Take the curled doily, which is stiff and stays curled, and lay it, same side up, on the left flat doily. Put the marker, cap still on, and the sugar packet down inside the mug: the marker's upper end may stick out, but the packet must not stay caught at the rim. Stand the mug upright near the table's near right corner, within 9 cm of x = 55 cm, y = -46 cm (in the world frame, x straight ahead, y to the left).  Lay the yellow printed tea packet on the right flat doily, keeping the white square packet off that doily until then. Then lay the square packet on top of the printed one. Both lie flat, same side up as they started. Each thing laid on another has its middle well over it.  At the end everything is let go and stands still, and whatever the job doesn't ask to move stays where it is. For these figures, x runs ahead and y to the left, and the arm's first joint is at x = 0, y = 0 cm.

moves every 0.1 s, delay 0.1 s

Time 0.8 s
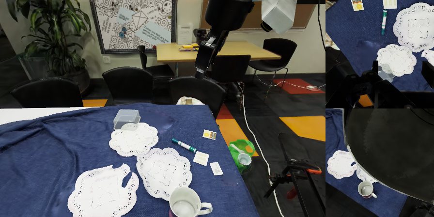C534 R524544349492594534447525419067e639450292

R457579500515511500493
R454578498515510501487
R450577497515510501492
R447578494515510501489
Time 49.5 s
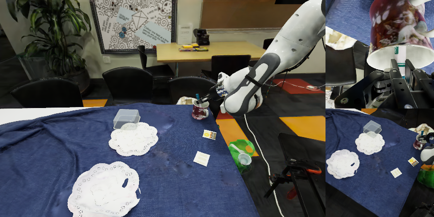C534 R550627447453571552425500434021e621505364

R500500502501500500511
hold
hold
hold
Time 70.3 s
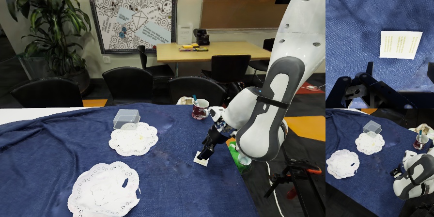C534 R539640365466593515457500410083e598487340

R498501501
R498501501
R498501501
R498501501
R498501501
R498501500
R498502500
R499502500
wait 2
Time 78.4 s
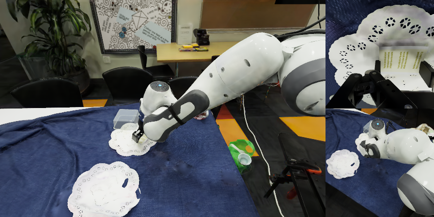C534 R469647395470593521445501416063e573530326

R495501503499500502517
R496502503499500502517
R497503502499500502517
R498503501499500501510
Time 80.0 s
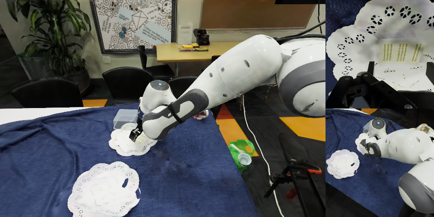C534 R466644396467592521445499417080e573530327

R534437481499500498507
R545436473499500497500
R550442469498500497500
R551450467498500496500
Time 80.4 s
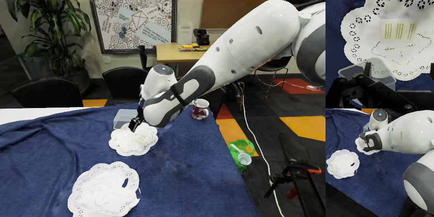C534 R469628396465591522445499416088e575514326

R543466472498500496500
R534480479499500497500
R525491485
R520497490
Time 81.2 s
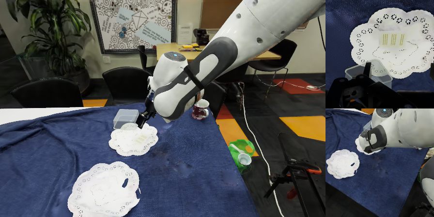C534 R479618389467592520446499416088e579497322

R506499498
R503500500
R501502502
R499502502
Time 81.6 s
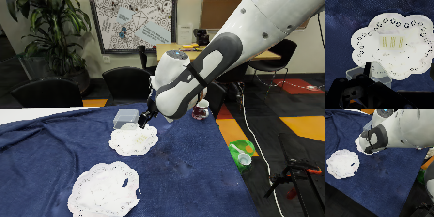C534 R481617388468593520446500416088e580494321

R498502502
R498502501
R497502501
R497502501
R497502501
R498502501
R498502502
R498502502
R498501502
R497501501
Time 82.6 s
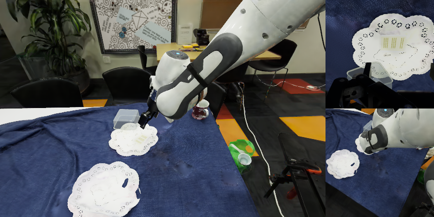C534 R481617388469593520445500416088e580494321

R497500501
R497500501
hold
hold
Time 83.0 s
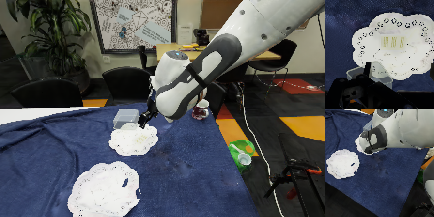C534 R481618388468593521445500416088e580495321

hold
hold
hold
hold
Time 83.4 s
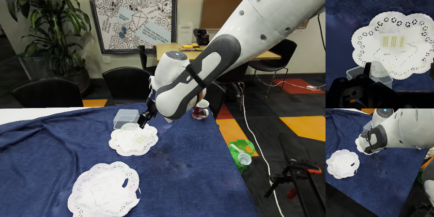C534 R480618388468592521445500416088e579495321

hold
hold
hold
hold
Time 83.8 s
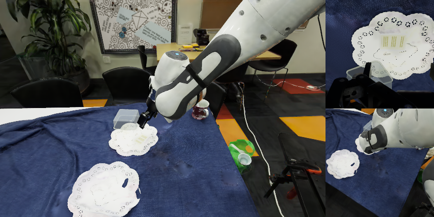C534 R480618388468592521445500416088e579495321

hold
hold
hold
hold
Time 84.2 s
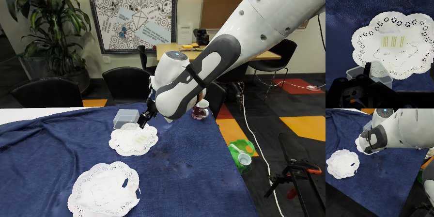C534 R480618388468592521445500416088e579495321

hold
hold
hold
hold
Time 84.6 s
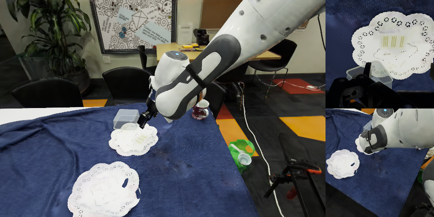C534 R480618388468592521445500416088e579495321

done
